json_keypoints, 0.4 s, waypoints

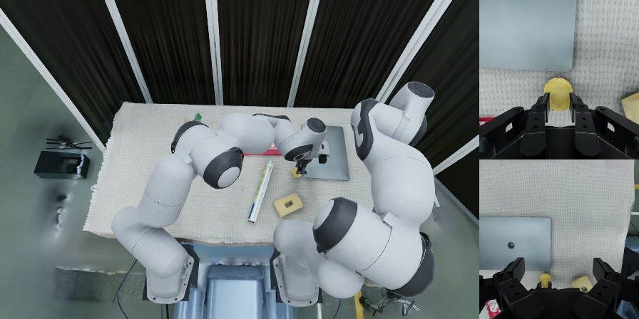R 337 -488 309, 0 1 -100, -100 3 0, 85. L 395 -282 63, 0 0 -100, -100 0 0, 24. Camera -199 -20 1205, 49 0 -87, 2 -100 1
{"right": {"points": [337.3, -488.7, 428.9, 389.6, -489.1, 308.9, 284.7, -486.0, 309.0]}, "left": {"points": [395.6, -281.8, 183.4, 373.3, -281.7, 63.4, 417.6, -281.5, 63.3]}}

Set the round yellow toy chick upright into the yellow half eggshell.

{"left": {"points": [396.6, -283.0, 169.6, 386.5, -282.8, 49.6, 406.8, -282.7, 49.6]}}
